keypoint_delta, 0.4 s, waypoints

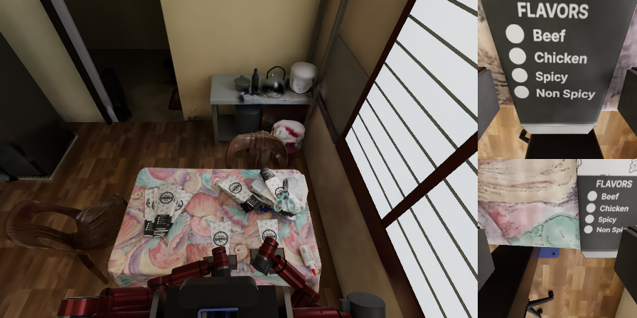R 144 1186 349, 0 100 3, 100 -1 5, 73. L -61 1245 334, 0 100 2, 100 0 7, 73. Camera 1258, 2 76 64, 100 -2 0

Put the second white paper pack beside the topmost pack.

R500500500504500500495500500 L457449508505499499495500499
